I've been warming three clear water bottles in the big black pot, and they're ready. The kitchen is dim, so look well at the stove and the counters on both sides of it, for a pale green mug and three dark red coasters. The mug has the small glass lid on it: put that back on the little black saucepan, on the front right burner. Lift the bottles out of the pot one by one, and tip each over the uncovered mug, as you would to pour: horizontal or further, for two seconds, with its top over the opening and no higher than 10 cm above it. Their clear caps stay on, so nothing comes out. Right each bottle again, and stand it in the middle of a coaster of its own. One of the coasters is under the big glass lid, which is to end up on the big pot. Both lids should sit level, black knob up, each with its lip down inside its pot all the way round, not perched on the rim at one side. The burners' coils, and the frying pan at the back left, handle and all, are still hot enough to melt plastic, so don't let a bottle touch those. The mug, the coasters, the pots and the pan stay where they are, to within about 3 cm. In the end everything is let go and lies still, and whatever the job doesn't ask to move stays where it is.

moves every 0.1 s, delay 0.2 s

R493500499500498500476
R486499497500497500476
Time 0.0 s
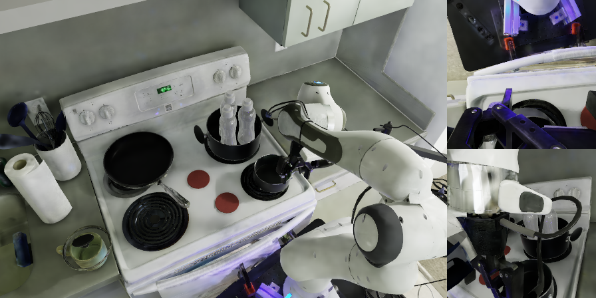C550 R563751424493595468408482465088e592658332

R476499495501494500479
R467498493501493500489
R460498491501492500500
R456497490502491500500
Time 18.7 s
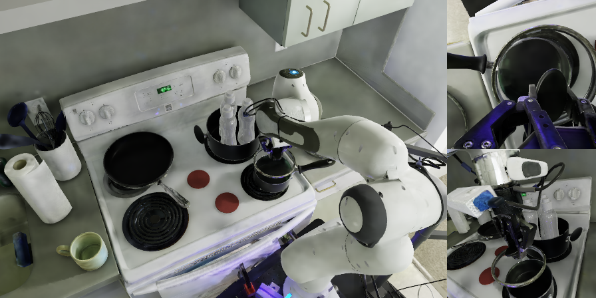C550 R549749452498600497402498479036e586653343

R503504499
R501501498
R499499498
R499498498
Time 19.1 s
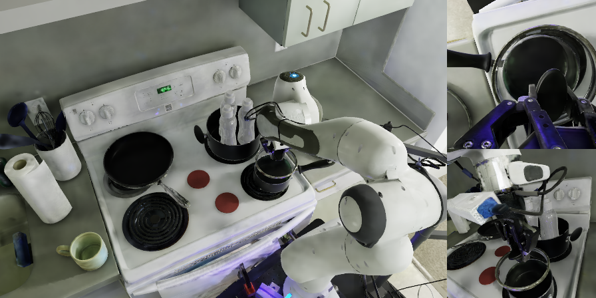C550 R551751453500600499402500479036e586653343

R500498499
R500498499
hold
hold
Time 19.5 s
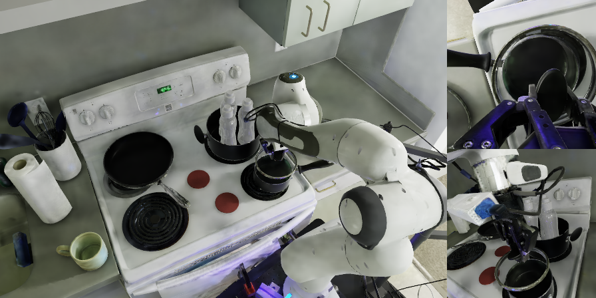C550 R551751453500600500402500478036e586654342

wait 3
R499507504
R499513508
R498522510
R499528511
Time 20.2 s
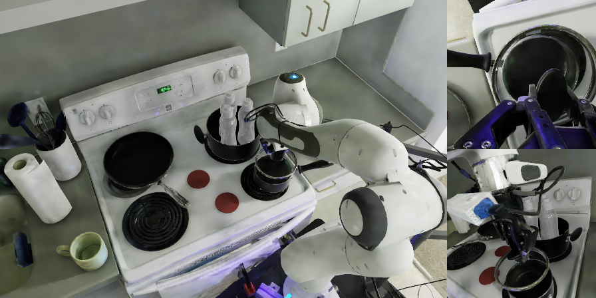C550 R551751453500600500402500479036e586654342

R499528509
R500526507
R501522506
R501518505
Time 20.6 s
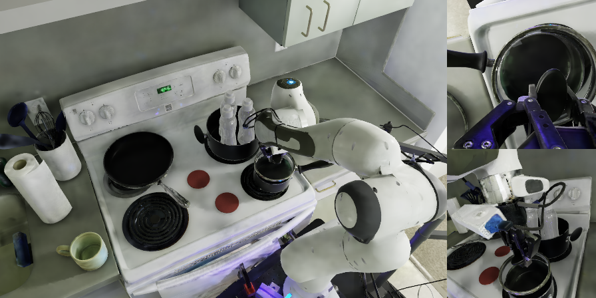C550 R550757454501600500402501478036e584653345

R501515505
R501513504
R501512504
R502512504
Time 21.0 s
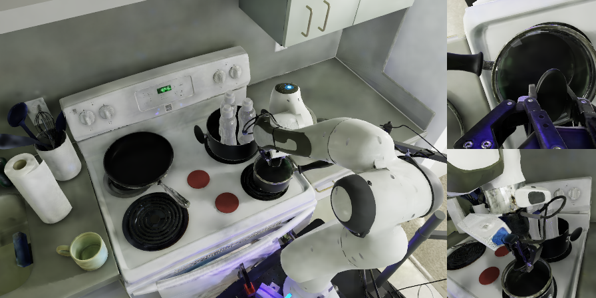C550 R550762455501600500402501479036e583652348

R502510504
R502510503
R501508503
R501507502
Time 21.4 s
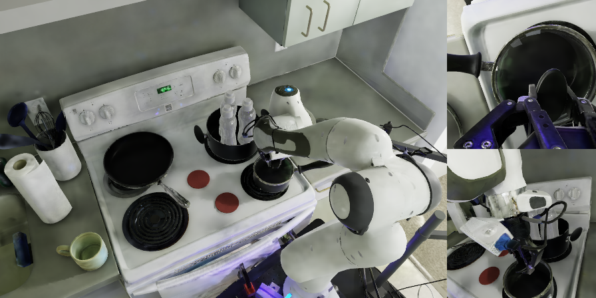C550 R550764455501600500402501479036e582652349

R501507502
R501507502
R501507502
R501506502
R501506502
R501506501
R500506500
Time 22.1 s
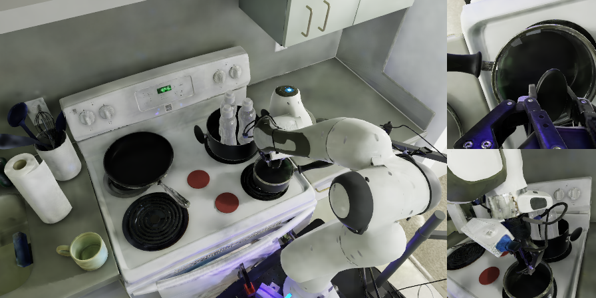C550 R550765455501600501402501479036e582652349

R500506500
R500506499
R500505499
R500505499
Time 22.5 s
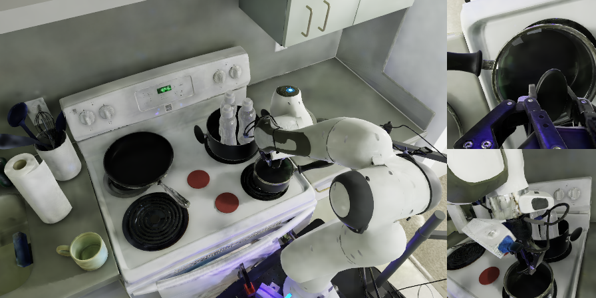C550 R550765456500600501402500479036e582652350

R500505499
R500505499
R500505499
R500505499
R500505499
R500502499
R500498499
R500498499499500500524
R500498499499500500524
R500498499499500500524
R499497499499500500517
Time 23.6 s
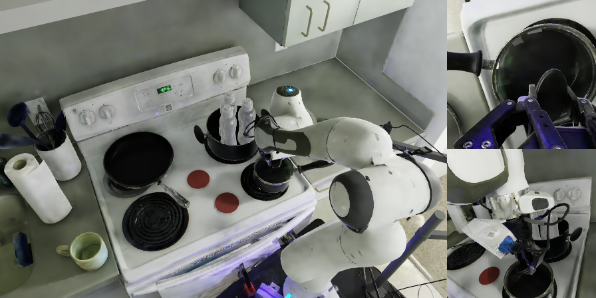C550 R550765456500600501402500479039e582652350

R498495500500500500508
R498494500
R498494500
R498495500
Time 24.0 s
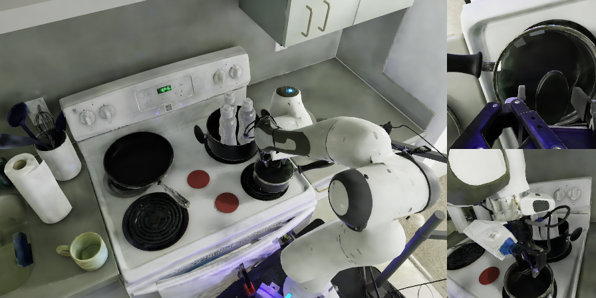C550 R551766456501600500402500479060e582652351

R498495499
R499497498
R499498497
R499499497
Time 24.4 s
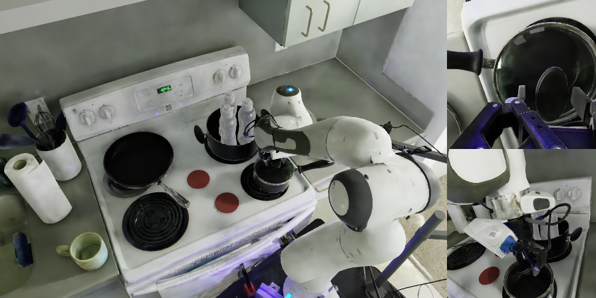C550 R551765456500600501402500479060e582652350

R500492497
R500485498
R500472499
R500462500
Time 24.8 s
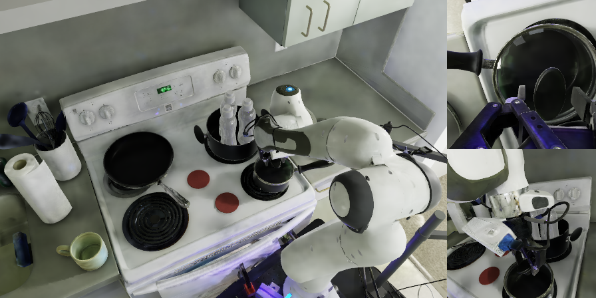C550 R550763456501600500402501478060e583652349

R494458502503503499500
R487459504506505499500
R478465507509509497500
R472471509512511496500
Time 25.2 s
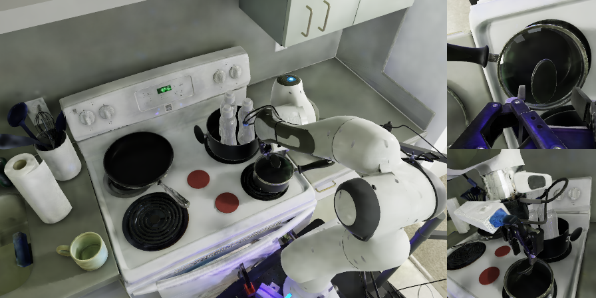C550 R549753456501600501402501478060e584653345

R468476511515513495529
R467479515517514495529
R465482519520515496526
R464484521521516497517
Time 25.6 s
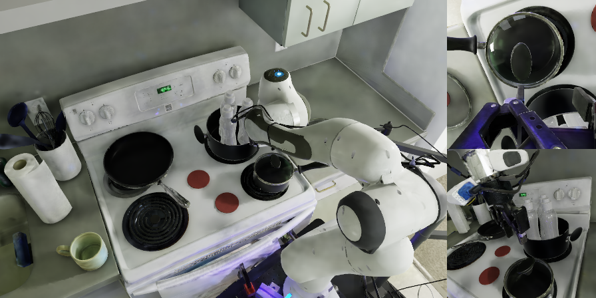C550 R540743457504599512401505487067e584653341

R463486522523516497508
R462488522523516498500
R461489522523515499500
R459491523523514500500
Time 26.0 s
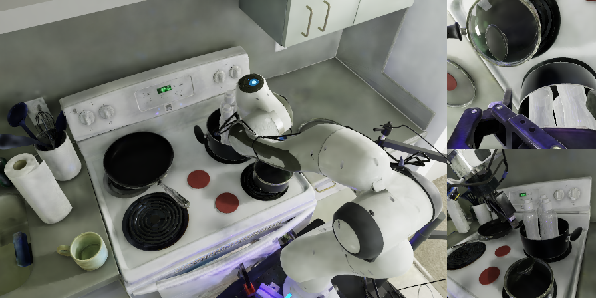C550 R528737461510595530401510503089e580653339

R459493524522513501500
R461494523520512501500
R469497520515509502500
R473499519513507502500
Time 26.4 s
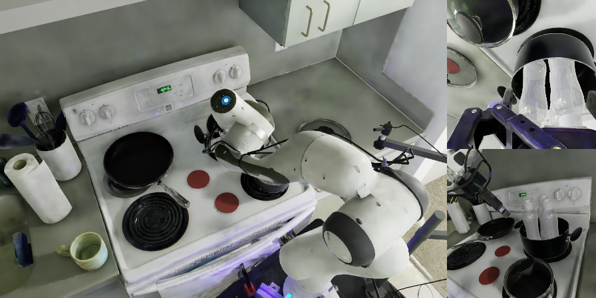C550 R516733464517585549402509519088e574653337

R476500519511506502500
R478501517510505502500
R479502515509503502500
R484503513506502502500
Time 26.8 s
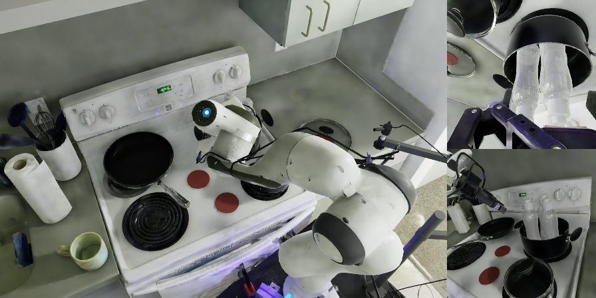C550 R509730467522578558404506528088e569653339

R486503513505501502500
R487503512505501502500
R486504512506502502500
R485504511506502502500
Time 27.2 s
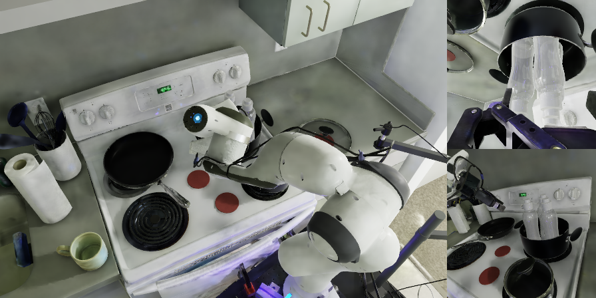C550 R505729468523575562405504531088e567653340

R485505511505501502500
R489505510503501501500
R492506510
R494506509
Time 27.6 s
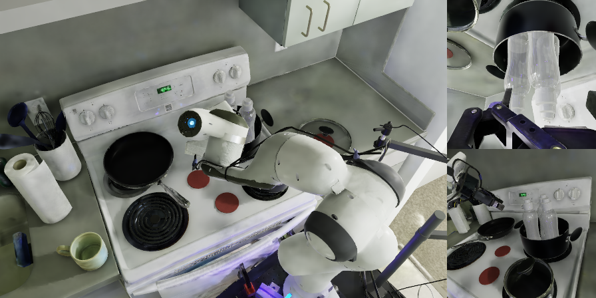C550 R503729469524571566406501533088e565653341

R496506508
R496506507
R496506507
R496506506
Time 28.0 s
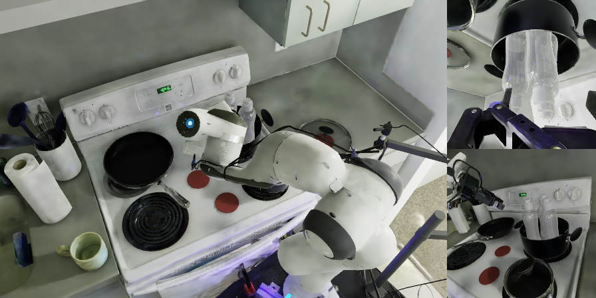C550 R502729470524571566406501534088e565652342

R497505504
R497503503
R498501501
hold
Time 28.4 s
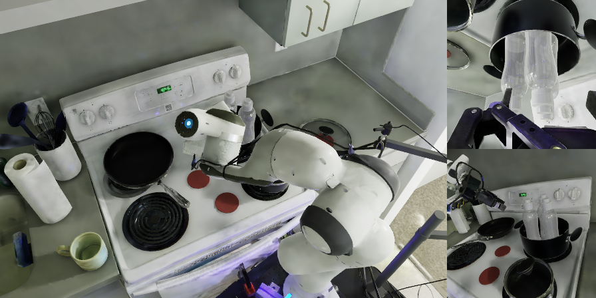C550 R501730471525571566406501534088e564652344

hold
hold
hold
hold
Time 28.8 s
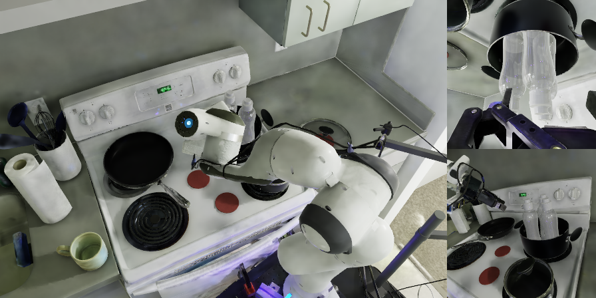C550 R501730472524571566406501534088e564652344

R502499499
R502499499
R502499499
R502499499
R503504504
R505509509
R507518517
R508526523
R507533527
R506536529
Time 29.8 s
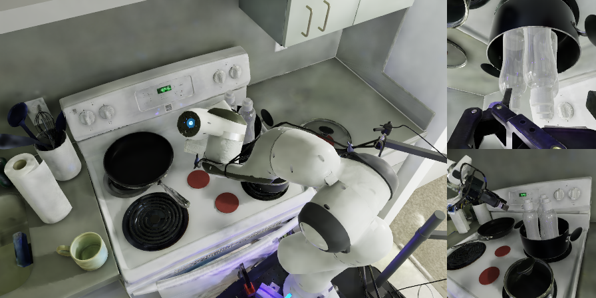C550 R502731474524570567406500533088e563652346

R505536529
R504535530
R503532529
R501528528
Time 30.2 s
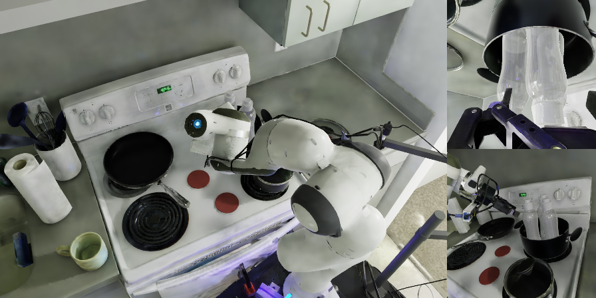C550 R506740482525570567406501533088e561651354

R499524525
R497520521
R497516518
R497513516
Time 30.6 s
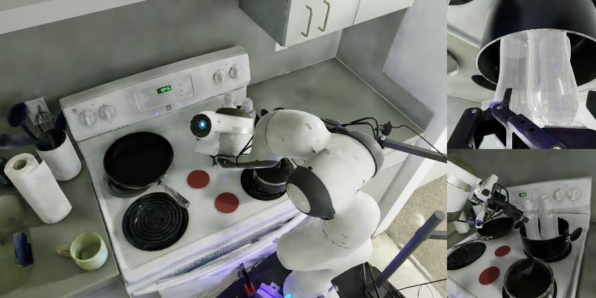C550 R509748488525570567406501533088e560652362

R497511514
R497510513
R497510512
R498510512
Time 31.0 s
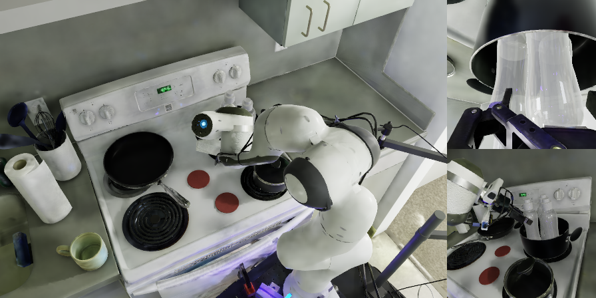C550 R509751492525570567406501533088e560652367

R498509511
R498508510
R497506508
R497505507
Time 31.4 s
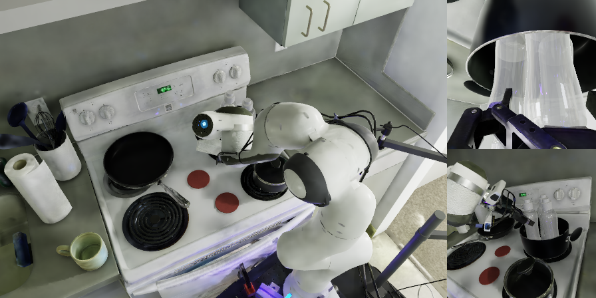C550 R509753493525570567406501533088e560652370

R497504506
R497503506
R498503505500500501460
R498502503500500501460
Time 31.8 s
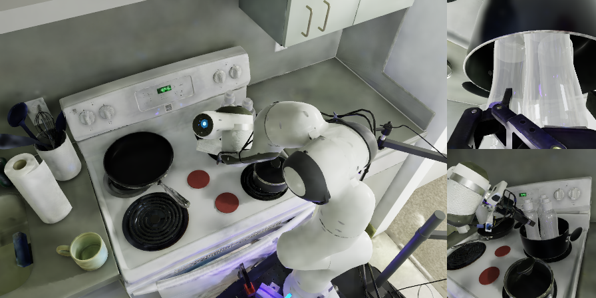C550 R509754494524570567406501533088e560653371

R498502501500499501460
R498501500500499500460
R499499499500500500460
R499499498500500500460
